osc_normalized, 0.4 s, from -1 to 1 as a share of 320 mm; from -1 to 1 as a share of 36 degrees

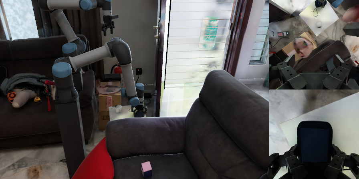R 550 -32 402, -1 0 -100, -92 38 1, 68. L 336 245 1064, 1 -1 -100, -65 -76 0, 85. Camera 238 -1575 1467, 15 88 -46, 98 -17 0

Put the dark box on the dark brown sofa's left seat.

[0.004, -0.097, 0.291, -0.016, 0.008, -0.163, 0.34, 0.000, 0.000, 0.000, 0.000, 0.000, 0.000, -1.00]
